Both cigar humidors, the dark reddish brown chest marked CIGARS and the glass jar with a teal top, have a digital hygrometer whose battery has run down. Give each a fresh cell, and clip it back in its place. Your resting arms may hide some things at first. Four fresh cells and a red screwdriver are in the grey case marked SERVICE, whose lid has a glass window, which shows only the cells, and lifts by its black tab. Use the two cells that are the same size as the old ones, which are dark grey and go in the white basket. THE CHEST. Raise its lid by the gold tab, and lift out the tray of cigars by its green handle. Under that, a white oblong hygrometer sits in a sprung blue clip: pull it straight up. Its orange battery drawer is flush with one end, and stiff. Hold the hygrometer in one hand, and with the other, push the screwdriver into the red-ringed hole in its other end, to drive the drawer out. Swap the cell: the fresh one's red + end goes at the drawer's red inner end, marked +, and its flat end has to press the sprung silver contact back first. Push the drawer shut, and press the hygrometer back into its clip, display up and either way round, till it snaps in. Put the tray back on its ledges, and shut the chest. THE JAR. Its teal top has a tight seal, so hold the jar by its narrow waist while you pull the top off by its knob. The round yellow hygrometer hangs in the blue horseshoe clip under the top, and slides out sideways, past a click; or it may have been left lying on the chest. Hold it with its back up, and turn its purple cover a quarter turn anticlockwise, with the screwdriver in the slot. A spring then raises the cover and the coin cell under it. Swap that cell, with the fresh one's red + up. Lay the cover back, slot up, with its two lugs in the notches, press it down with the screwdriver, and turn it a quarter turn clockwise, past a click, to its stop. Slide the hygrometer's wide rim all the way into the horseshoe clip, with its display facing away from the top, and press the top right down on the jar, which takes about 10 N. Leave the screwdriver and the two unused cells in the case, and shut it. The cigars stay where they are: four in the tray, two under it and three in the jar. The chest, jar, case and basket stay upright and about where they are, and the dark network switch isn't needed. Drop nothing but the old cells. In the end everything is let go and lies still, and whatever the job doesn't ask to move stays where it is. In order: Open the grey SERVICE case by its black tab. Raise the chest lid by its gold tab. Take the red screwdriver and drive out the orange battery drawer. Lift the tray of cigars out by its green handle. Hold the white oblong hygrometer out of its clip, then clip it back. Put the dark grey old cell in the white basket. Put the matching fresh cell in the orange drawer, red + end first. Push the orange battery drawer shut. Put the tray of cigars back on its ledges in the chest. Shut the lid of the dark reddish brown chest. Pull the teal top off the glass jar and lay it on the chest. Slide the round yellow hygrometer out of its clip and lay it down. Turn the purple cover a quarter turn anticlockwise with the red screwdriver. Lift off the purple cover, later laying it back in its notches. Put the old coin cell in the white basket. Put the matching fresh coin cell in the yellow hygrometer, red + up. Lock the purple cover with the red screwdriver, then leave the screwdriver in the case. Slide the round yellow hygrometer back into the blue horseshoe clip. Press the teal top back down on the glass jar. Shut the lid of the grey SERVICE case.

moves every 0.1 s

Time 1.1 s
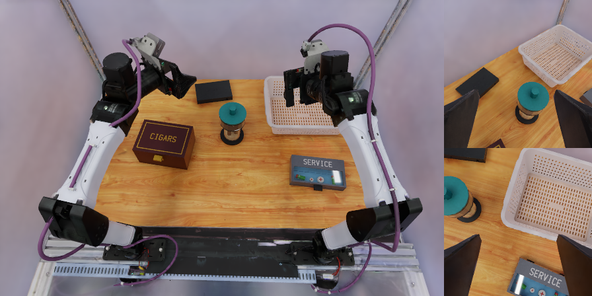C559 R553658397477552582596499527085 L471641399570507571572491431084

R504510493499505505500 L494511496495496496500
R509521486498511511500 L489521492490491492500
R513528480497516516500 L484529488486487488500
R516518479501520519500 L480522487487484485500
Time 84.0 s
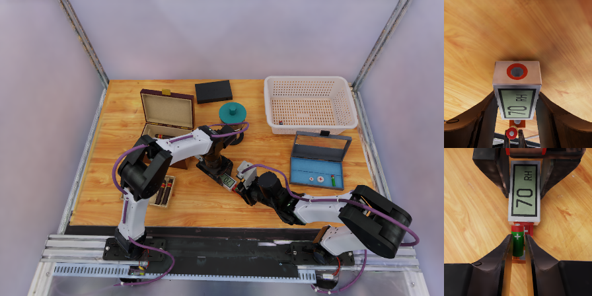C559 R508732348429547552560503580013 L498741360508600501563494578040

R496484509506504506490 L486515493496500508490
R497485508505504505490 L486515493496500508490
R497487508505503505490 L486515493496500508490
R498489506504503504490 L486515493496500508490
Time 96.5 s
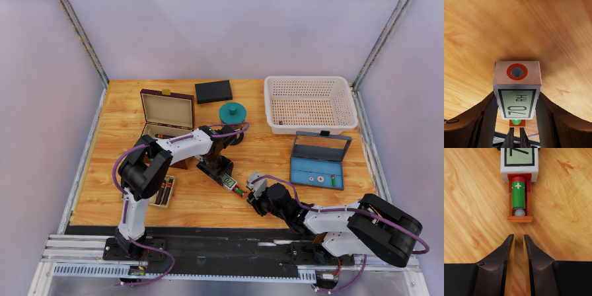C559 R518740341434553553564502577010 L499741359508600500563495578040

R481491516503499504500 L484514495497500509490
R477487520504499505500 L484514495497500509490
R476488520504499504500 L484514495497500509490
R477488519503499504500 L484515495497500509490
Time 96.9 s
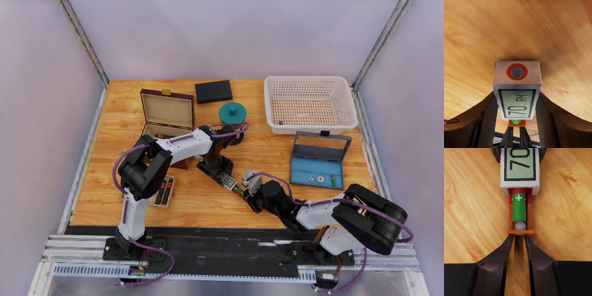C559 R513740344434552553564502577010 L498741360508600500562495578040

R477488519503499504500 L485514494497500509490
R479488519503499504500 L485514494497501509490
R481489517503499504500 L486514494497501509490
R484489513503499503500 L486515493497501509490
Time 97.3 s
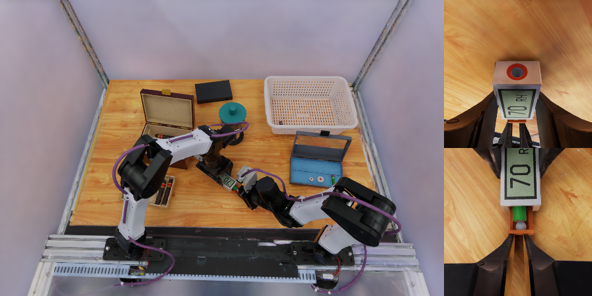C559 R510740347433552554564502577010 L498741360508600500562495578040

R486489513503499503500 L486514494497501509490
R486489513503499503500 L486514494497501509490
R485489515502499503500 L486514494497501509490
R483489515502499503500 L486514494497501509490
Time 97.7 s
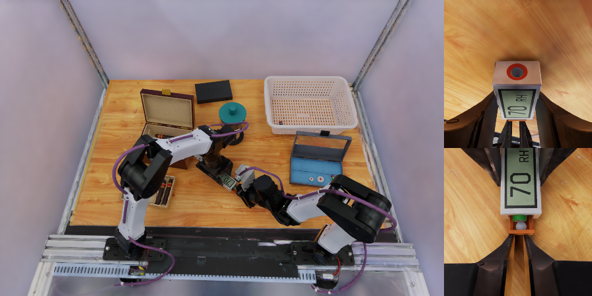C559 R508740349433552554564502577010 L498741360508600500562495578040

R485489513502499503500 L486514494497501509490
R488489511503499503500 L486514493497501509490
R490489509503499503500 L486514493497501509490
R491489509503499503500 L486514493497501509490
R491489509503499503500 L486515494497501509490
R491489509502499503500 L486514494497501509490
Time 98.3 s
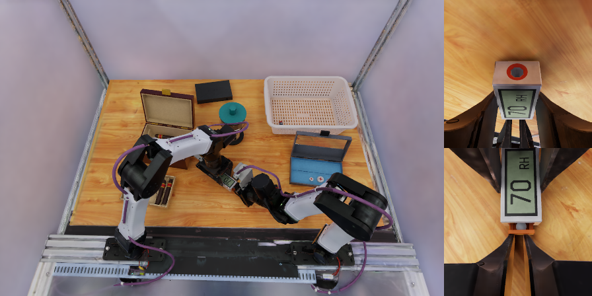C559 R506740350433552554564502577010 L498741360508600500562495578040

R492490508503499503500 L486514494497501509490
R493490507503499503500 L486514494497501509490
R495490506503500503500 L486514493497501509490
R495490506503500503500 L486514493497501509490
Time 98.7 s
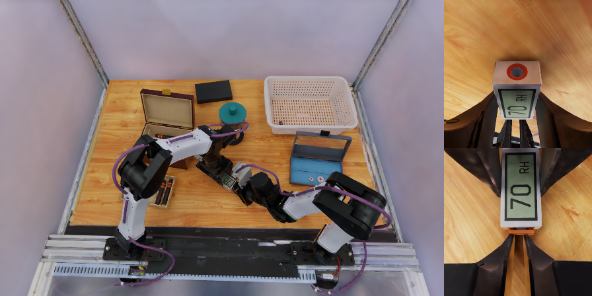C559 R506740350433552553563502577010 L498741360508600500562495578040

R496491505503500503500 L486515493497501509490
R497492504502500503500 L486514493497501509490
R497494503 L486514493497501509490
R498494502 L486514493497501509490
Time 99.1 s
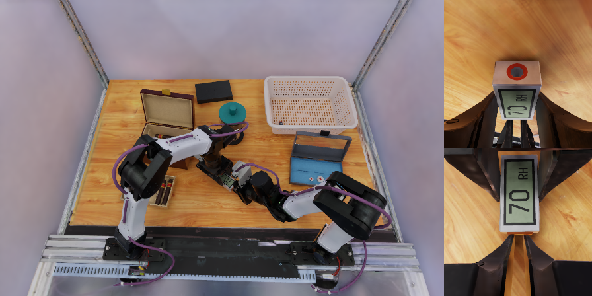C559 R505739351432551554563502577010 L498741360508600500562495578040

R498495502 L486514493497501509490
R499496501 L486514493497501509490
R499497501 L486514493497501509490
R499498500 L486514493497501509490
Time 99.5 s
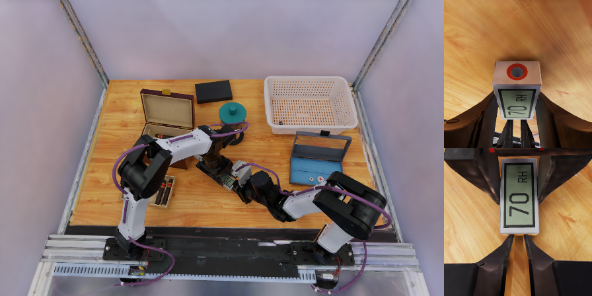C559 R505738352432550554563502577010 L498741360508600500562495578040

L486515493497501509490
L486514493497501509490
L486514493497501509490
L486514493497501509490
L486514493497501509490
L486515493497501509490
L486515493497501509490
L486514493497501509490
R509492493 L488506494498501507490
R518485486 L490498495498501506490
R527474483502501501500 L493490496499501504490
R536479479499501498500 L496482497499501503490
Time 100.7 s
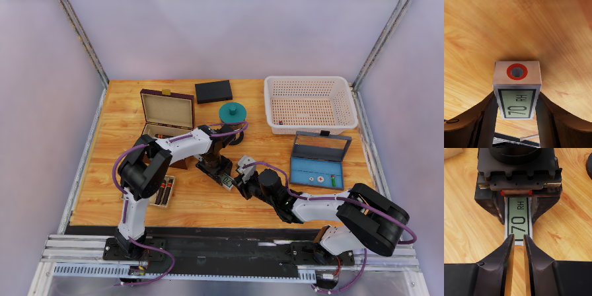C559 R504724353427536558563502578010 L498741360508600500562495578040

R542500482494502492540 L497476498499501502490
R542515489491503487540 L501470499500500500490
R538527492489502485540 L503469500501500498490
R533524503490502487537 L488460510501498499490
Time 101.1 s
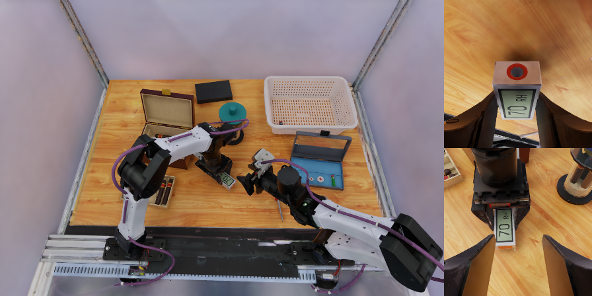C559 R512708354427524564567501575052 L497739360506600499562497578040

R528513516492502491532 L474449520501496499490
R521511527494502493518 L465446527501493500490
R514514530495501495500 L461449525502492501490
R507523527495499495500 L462457515500493502490
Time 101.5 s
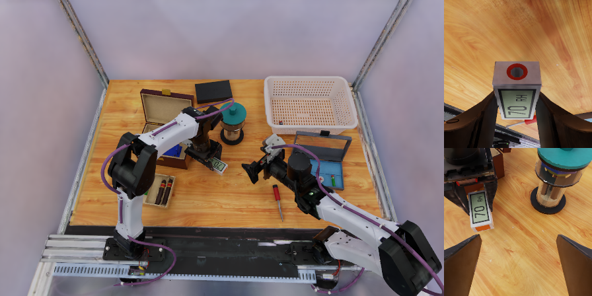C559 R519701365432520571572500569084 L488728370506600502552495585040

R503530529495499497500 L463464510499494503490
R500528533497499499500 L461466512499493503490
R498526536499499501500 L461466515501492503490
R495529537500500502500 L459467516501491504490
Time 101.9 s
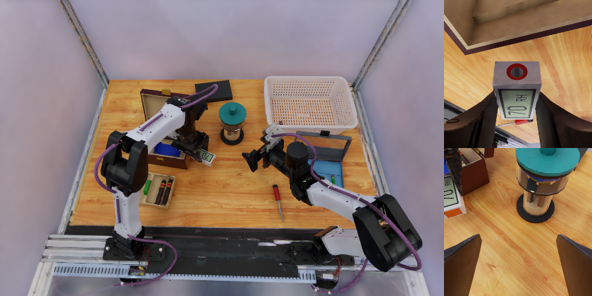C559 R520704378433517573574500568084 L476723377503600501542498591040

R494531536501500503500 L459468515502492504490
R492533534501500503500 L460469514501492504490
R492537532501501504500 L458474514501492504490
R491540530501501504500 L457477514501491504490
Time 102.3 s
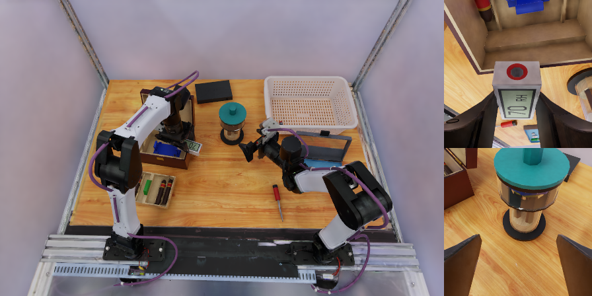C559 R517710390434510574575499567084 L464718384500600503530497595040

R491543527501502504500 L458482514500491504490
R491548524500502504500 L459489513500493504490
R491549521500503504500 L461496512499494504490
R492549518499503504500 L465503510498496503490
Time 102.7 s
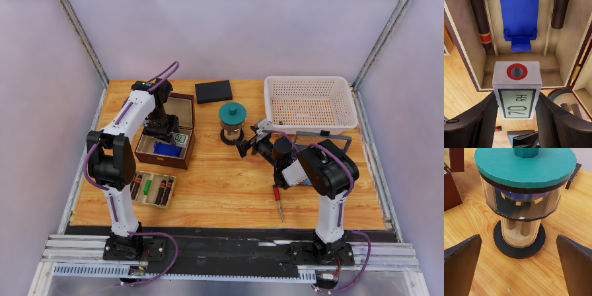C559 R513719399434501575575498566084 L451716390497600505519496598040

R496542511497503503500 L474504507498498503490
R500532503495503501500 L481506506
R503522498495502500500 L486506506
R503517497495502500500 L488507505500503501490
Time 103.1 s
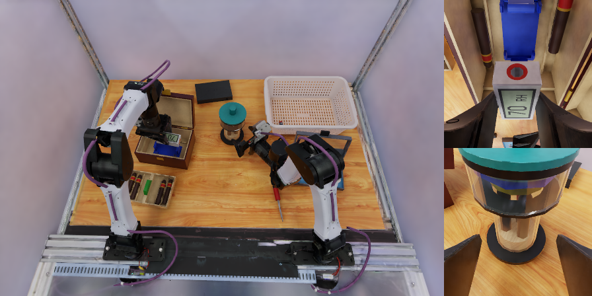C559 R512723402435497576576499565084 L444719392496600504515497599040

R503520496494502499500 L488510503499503501490
R503523495493502498500 L489511500498503501490
R503525495493502498500 L491510498498503501490
R503525495493501498500 L492510496497503501490
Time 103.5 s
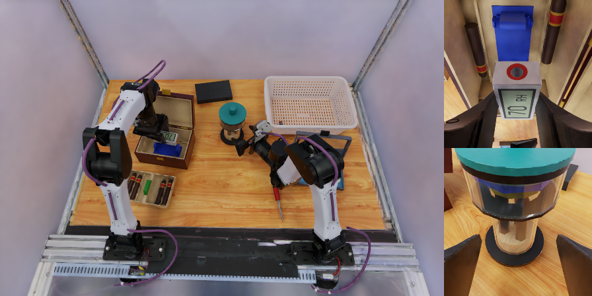C559 R512723403436496577577499564084 L442721394496600505515495599040

R502523494493500498500 L492510496497502501490
R501516495495500498500 L492510496497502501490
R501509495496500498500 L494510495497502501490
R501507496497500499500 L496507495497503501490
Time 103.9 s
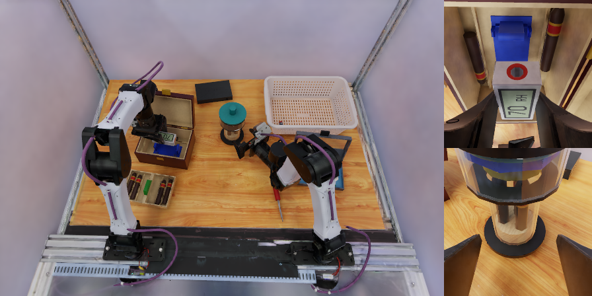C559 R513727402437500577577501563084 L439723395496600505514495599040

R500506497 L498505494497503501490
R499504498 L498504494496503501490
R499503499 L498503493496503501490
R499503499 L498503493496503501490
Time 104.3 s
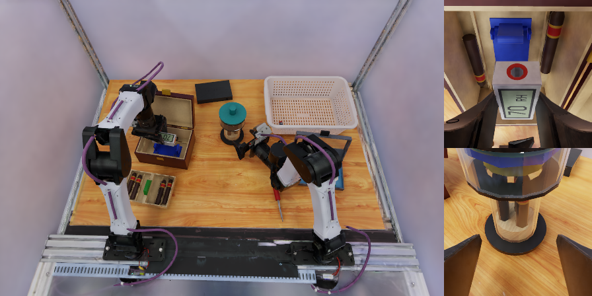C559 R513728401437501577577502563084 L439724395496600505515495599040

R499503499 L499501494497502501490
R499503499 L499500496
R500503499 L499499496
R500501500 L499499497
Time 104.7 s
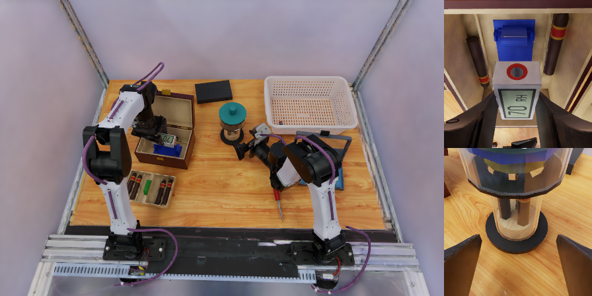C559 R513729401436502577577502564084 L439724394496600504517497598040

hold
hold
hold
hold
L500499502
L501499502
L500499502
L500499502
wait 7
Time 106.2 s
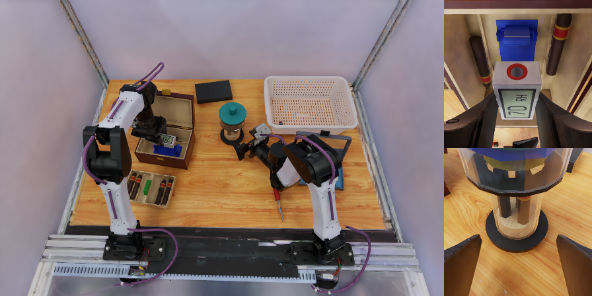C559 R513729401436503577577502564084 L439724394495600503517498598040

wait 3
L499505499
L497511497
L497515497500499499490
L497519495
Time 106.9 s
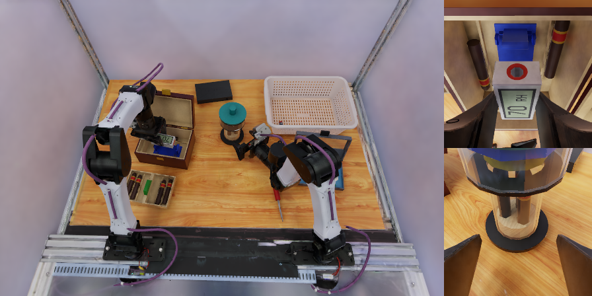C559 R513729401436503577577502564084 L438726394495600503516498599040

L499516494
L502514495
L504513495
L506512494
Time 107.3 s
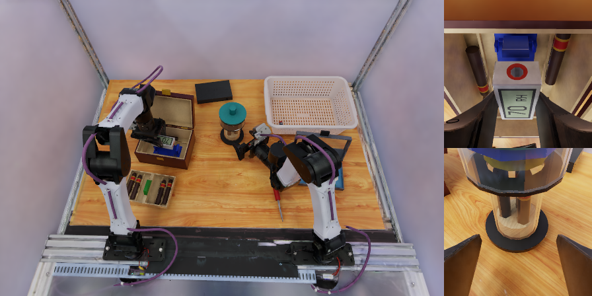C559 R513729401436503577577502564084 L437728394495600504516497599040

L509510493
L511509492
L513509492
L511509491
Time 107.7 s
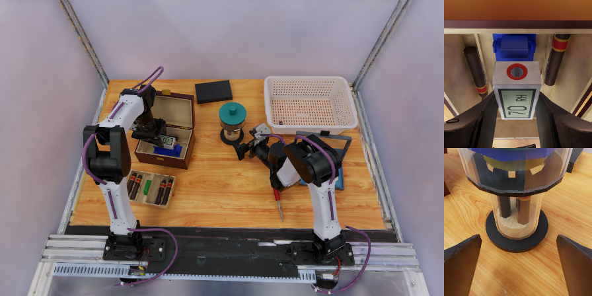C559 R513729401436503577577502564084 L438728394495600504516496599040

L510508491
L507508492
L506508492
L506508492
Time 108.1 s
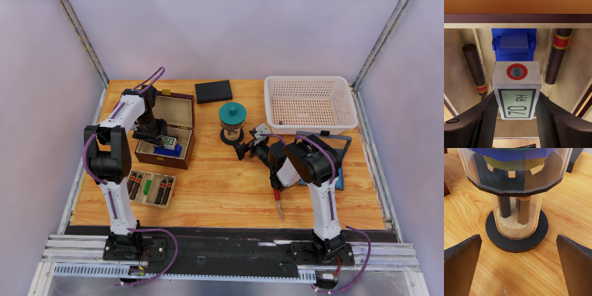C559 R513729401436503577577502564084 L439729394495600504516496599040

L506508492
L506506493
L505503496
L503500499
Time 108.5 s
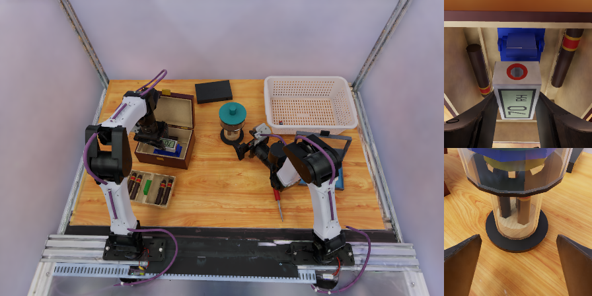C559 R513729401436502577577502564084 L440731392495600502516499599040

L503500499
L503500499
L502499499
L502499499
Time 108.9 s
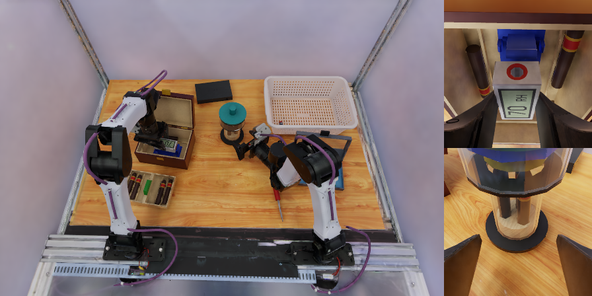C559 R513729401436502577577502564084 L440731392495600502516498599040

L501499499
L501499499
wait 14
L501501501
L501505501
L501508501
L501510501
L501507502
L500506502
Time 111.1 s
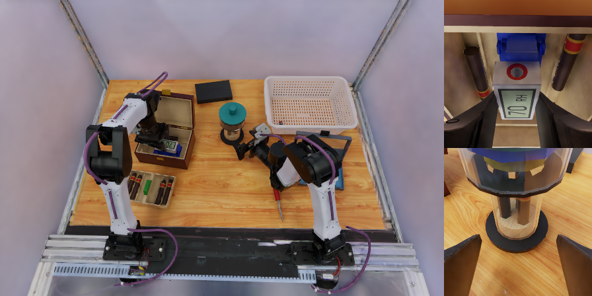C559 R513729401436502577577502564084 L440732392496600503516498599040

L500505501
L499506502499500498490
L497506502499500495490
L496507502498500493490
L495508502498500491490
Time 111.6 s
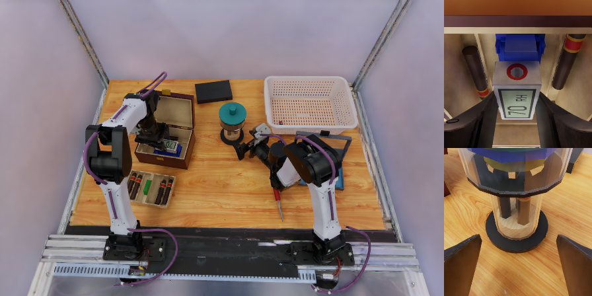C559 R513729401436502577577502564084 L440732392498600503516497599040

L495508502497500490490
L495509502497500490490
L495510501497500493490
L495509501498500495490
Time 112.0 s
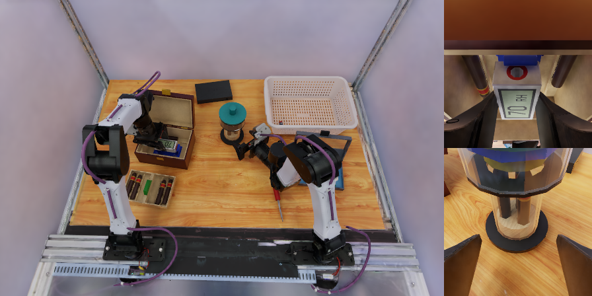C559 R513729401436502577577502564084 L440732393507600502516497599040

L496509501
L495509501
L495509501
L496509501
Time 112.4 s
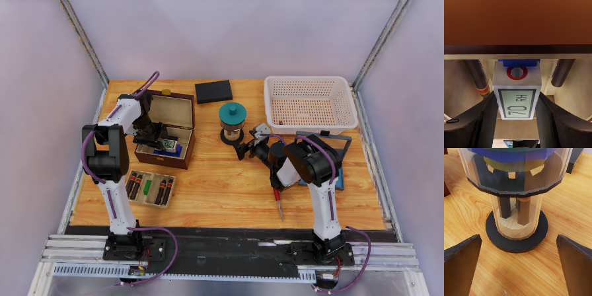C559 R513729401436502577577502564084 L440732393508600502516497599040

L496508501
L496507501
L496504501
L496501500
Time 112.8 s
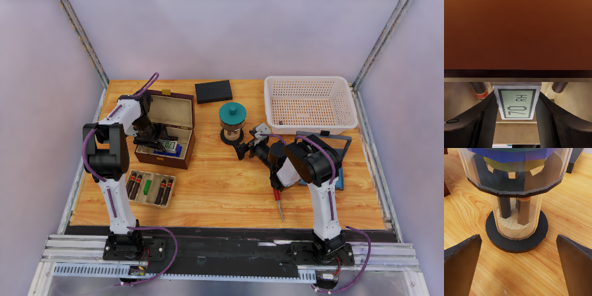C559 R513729401436502577577502564084 L440735393510599501516498599040

L496500500
L497499500
L497499500
L497499500
L498499501
L498499501
L498499501
L498499501
L498499501
L499499501
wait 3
L499502501
L499504500
L499507500
L498509499
L498512499
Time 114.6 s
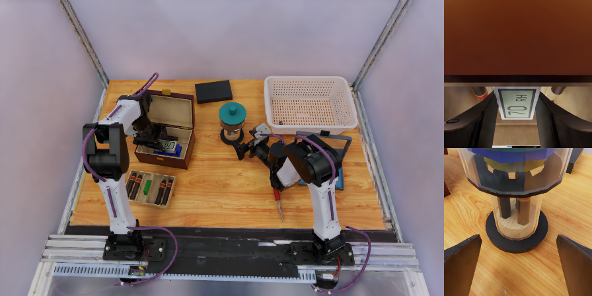C559 R513729401436502577577502564084 L439735393510599501516497599040

L498515498
L499514498
L498515497
L498515497
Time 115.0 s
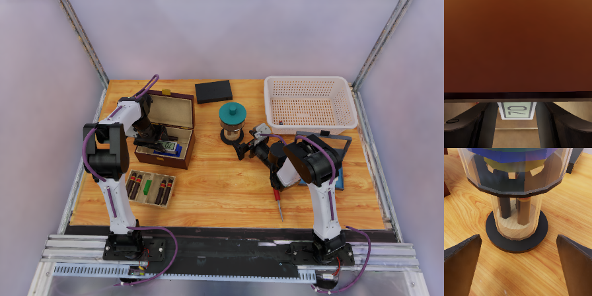C559 R513729401436502577577502564084 L439737393510599502516496599040

L499515497
L499513497
L498512497
L498511497
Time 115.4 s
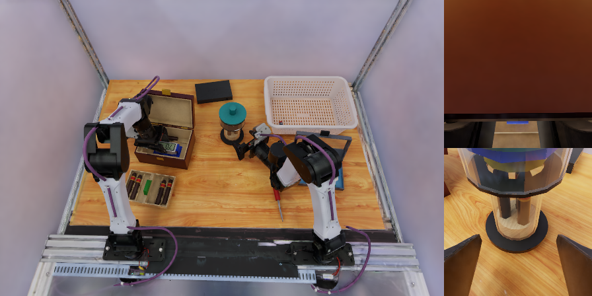C559 R513729401436502577577502564084 L439738393510599502516496599040

L498509497
L498508497
L498508497
L498508497
L498508497
L498507497498500501517
L498506498498500501517
L498505498498500501516
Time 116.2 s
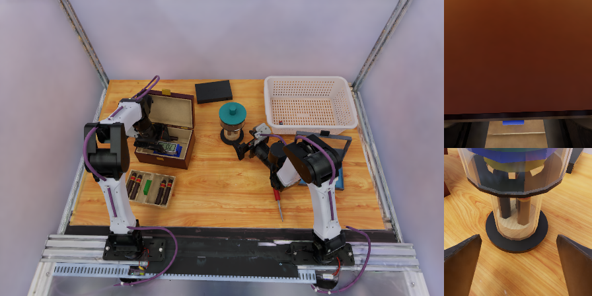C559 R513729401436502577577502564084 L439738395510599504516494599054

L498504494496500501500
L498503493496500501500
L498502493496500501500
L499491494496500500500
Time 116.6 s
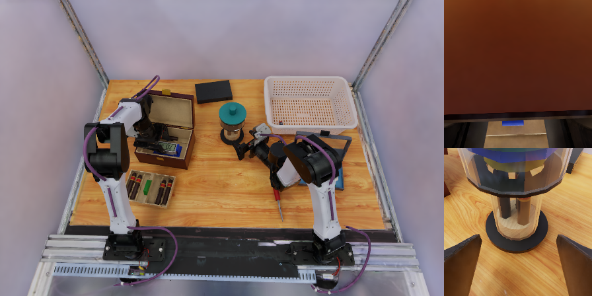C559 R513729401436502577577502564084 L439738395509600504516494599055

L500478494496500500500
L501467494496500499500
L503456498
L504450499
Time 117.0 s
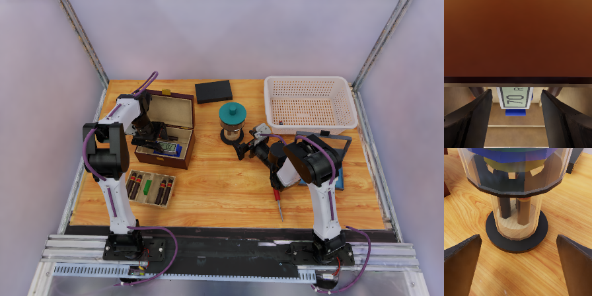C559 R513729401436502577577502564084 L438735394508600501516498599055

L504448497
L504457495
L504466494
L504475494
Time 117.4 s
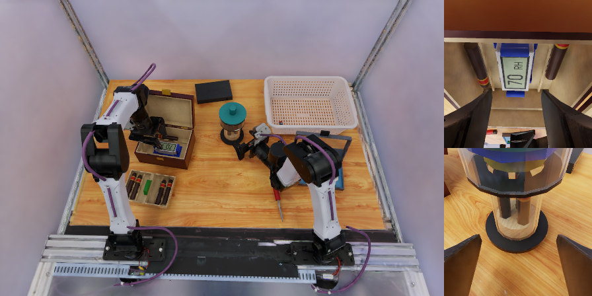C559 R513729401436502577577502564084 L438728394508600499516500599055

L504477496
L504477499503500498500
L504477501504500498500
L504478501504500498500
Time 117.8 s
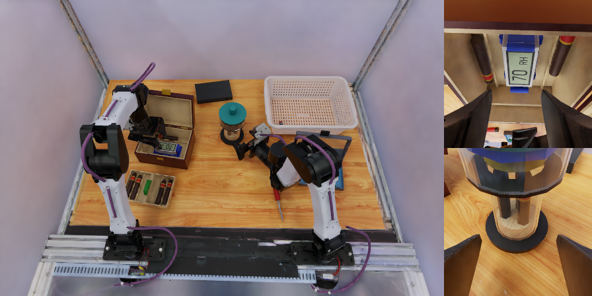C559 R513729401436502577577502564084 L438725393508600499516500599055

L504484502503500498500
L504493500
L504501499
L503504499
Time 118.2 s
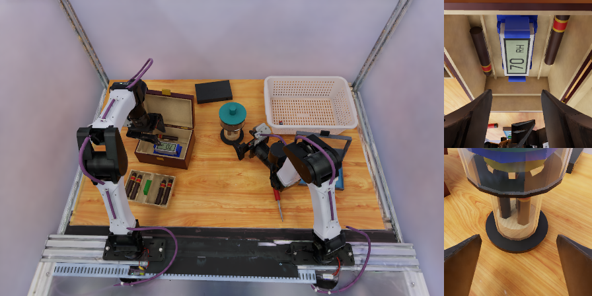C559 R513729401436502577577502564084 L438721394508600502516497599055

L503504500
L502504500
L501504500
L501504500
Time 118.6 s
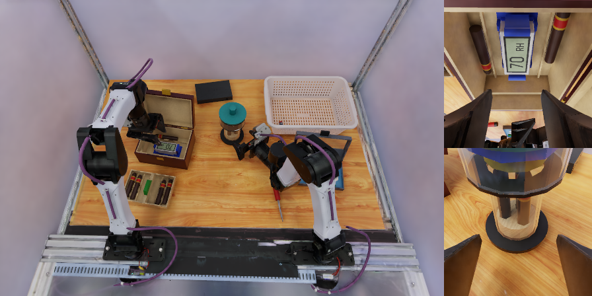C559 R513729401436502577577502564084 L438721394509600502516497599055

L501504500
L501504500
L500504500
L500504500
L500504500
L500504500
L500503500
hold
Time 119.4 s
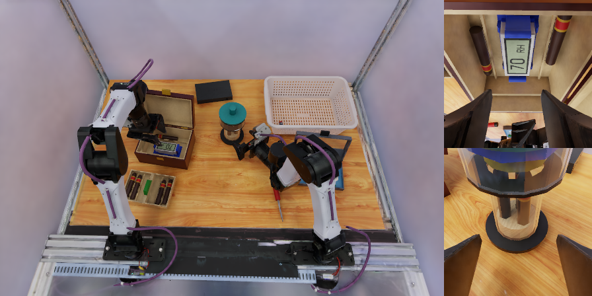C559 R513729401436502577577502564084 L438721393509600501515498599055

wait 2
L499495495503508502500
L498490490505515504500
L497485484507521506500
L495479480510525507500
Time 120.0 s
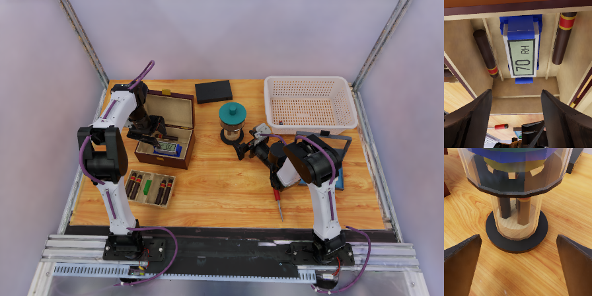C559 R513729401436502577577502564084 L439722392509600500523498597055

L493474479513527508479
L491475478514528509479
L489481478514528509484
L489486477513528510500
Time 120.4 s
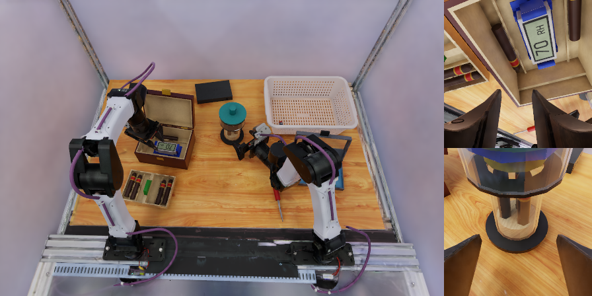C559 R513729401436502577577502564084 L438716384505600508546490588035

L488489476513528510500
L488490477513528510500
L488492478514528510500
L488494479514528509500
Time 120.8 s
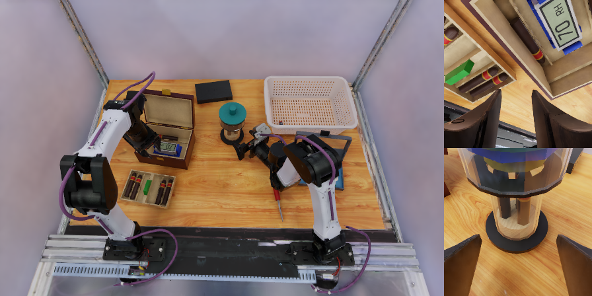C559 R513729401436502577577502564084 L436715373502599517570487570034

L488497479514528509500
L488498480514528509500
L488500481515528510500
L488501483515528510500
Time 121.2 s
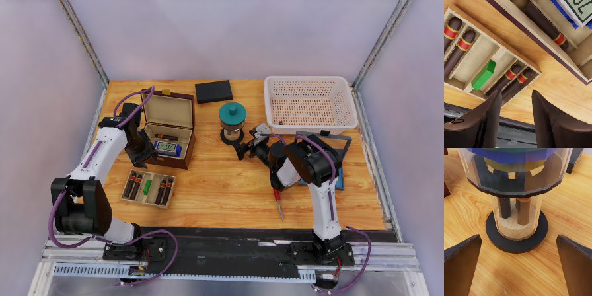C559 R513729401436502577577502564084 L434716363502597525586485549034

L489504484515529510500
L490506486515529510500
L491508488515528509500
L492509491515528509500
